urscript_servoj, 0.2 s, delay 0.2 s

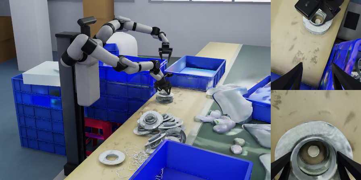R joints -42 -35 -60 -43 27 58 -7, 423 307 52, 18 41 -89, 92 -39 1, 69. L joints -52 94 -48 -86 33 -9 -79, 379 457 238, 13 -45 -88, -96 -28 0, 44. Camera 921 -1651 801, -32 88 -34, 94 35 0
servoj([-0.7275, -0.6026, -1.0475, -0.7588, 0.4695, 1.0054, -0.1265]) # right
rq_move(59) # right
servoj([-0.9034, 1.6399, -0.8450, -1.5059, 0.5802, -0.1623, -1.3816]) # left
rq_move(130) # left

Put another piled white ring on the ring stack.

servoj([-0.7300, -0.6010, -1.0513, -0.7635, 0.4720, 1.0084, -0.1311]) # right
rq_move(1) # right
rq_move(127) # left
